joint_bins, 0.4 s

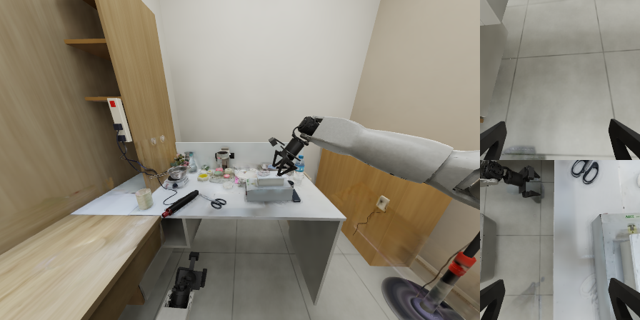R joints -103 -41 89 76 -38 -37 79, 691 -105 257, 2 53 -85, 100 -3 0, 89. L joints -5 8 1 -97 0 41 1, 598 294 -266, 77 8 -63, -1 -99 -14, 89. Torso joints -555. Base. Camera 145 57 494, 94 0 -34, 0 -100 -1

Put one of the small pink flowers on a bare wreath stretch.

128 128 128 128 128 128 128 253 128 128 128 128 128 128 128 253 128 143 122 128
